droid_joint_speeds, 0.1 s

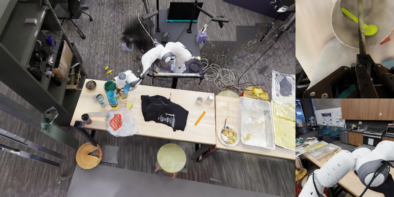R joints -56 45 0 -68 -13 123 59, 413 -684 152, -7 -24 -97, 95 -32 1, 11. Camera 1412 -373 1897, -47 0 -88, 0 100 0

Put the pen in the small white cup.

[-0.01, -0.09, 0.04, 0.37, 0.01, -0.47, -0.07, 1.00]
